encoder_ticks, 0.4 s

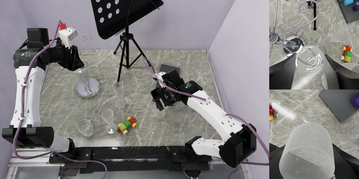R joints 30 71 60 -53 -1 0, 227 -164 173, 41 25 -88, 52 -85 0, 76. L joints 1 83 103 -65 36 21, 334 233 366, 60 -56 -57, -62 -78 11, 55. Camera -180 5 966, 52 -3 -85, -2 -100 2
2394,2850,2735,1446,2037,2052,76,2063,2997,3225,1311,2455,2291,55

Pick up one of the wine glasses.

2394,2845,2737,1440,2036,2053,56,2063,2997,3223,1309,2455,2291,39
